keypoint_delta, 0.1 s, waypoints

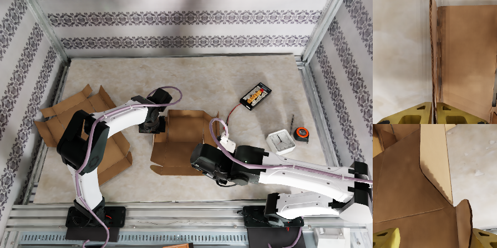R 47 789 306, -30 86 41, 84 44 -32, 49. L -147 922 512, -6 97 25, 100 7 -1, 1. Camera 966, -1 87 50, 100 2 0

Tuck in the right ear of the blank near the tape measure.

R496500502519523485542502496 L500500500495499501504500500
